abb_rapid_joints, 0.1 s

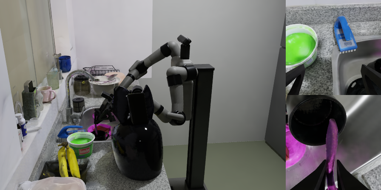R joints -56 8 -75 -68 -46 15 -49, 617 47 9, 51 6 -86, 54 76 37, 15. L joints 1 26 22 -137 35 76 -1, 565 298 171, 83 -6 -55, -7 -100 0, 85. Torso joints 652. Base. Camera 479 1762 821, -9 -93 -34, -100 10 0
T_ROB_R: MoveAbsJ [-55.5,7.8,-75.0,-68.0,-46.3,15.4,-49.5], vmax, fine, tool0;
T_ROB_R: g_MoveTo 15.1;
T_ROB_L: MoveAbsJ [1.2,25.7,22.3,-137.4,35.0,76.3,-1.3], vmax, fine, tool0;
T_ROB_L: g_MoveTo 84.8;
Set_torso [652.3];
Set_base [0.0,0.0,0.0];

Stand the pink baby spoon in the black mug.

T_ROB_R: MoveAbsJ [-53.3,5.1,-75.6,-63.0,-49.4,12.9,-47.5], vmax, fine, tool0;
T_ROB_R: g_MoveTo 0.0;
T_ROB_L: g_MoveTo 85.2;
